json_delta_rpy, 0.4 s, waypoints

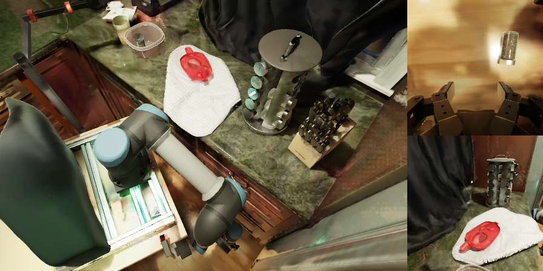R 307 -364 -737, -11 -5 -99, -34 94 -1, 63. Camera 115 -449 834, 21 44 -87, 90 -43 0

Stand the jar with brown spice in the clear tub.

{"arm": {"position": {"x": -61.7, "y": 80.1, "z": -107.2}, "rotation": {"roll": -1.7, "pitch": 6.8, "yaw": -5.6}}}
